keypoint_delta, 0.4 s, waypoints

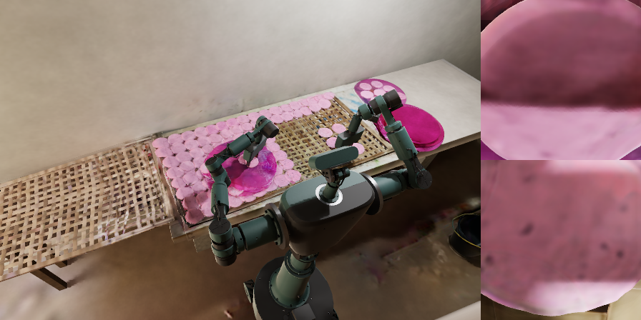R 570 1144 1047, -1 100 -1, 86 1 52, 79. L 63 1107 952, -11 99 4, 57 3 82, 66. Camera 1182, 0 76 65, 100 0 0

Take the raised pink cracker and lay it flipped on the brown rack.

R499465499498501499505500504 L500469500497500497502501504
